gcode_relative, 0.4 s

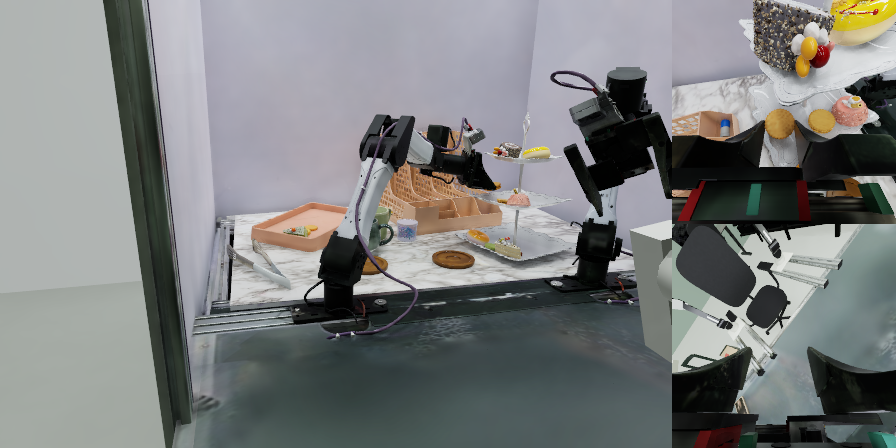R -282 -91 297, -76 56 -34, 65 61 -45, 88. L 329 -209 178, -22 -96 -16, -97 22 1, 45. Camera -875 492 478, 93 -19 -30, -20 -98 0

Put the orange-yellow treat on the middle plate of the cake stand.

T2 G91 G1 X-3.3 Y-3.6 Z-17.3 A1.4 B1.0 C-0.3 S25.9
